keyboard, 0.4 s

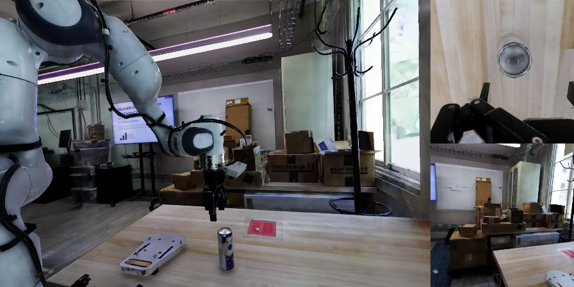R -8 281 668, 4 100 0, -31 1 -95, 86. Camera 473, 0 4 100, 100 6 0

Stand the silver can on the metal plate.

> d4 f1 w1
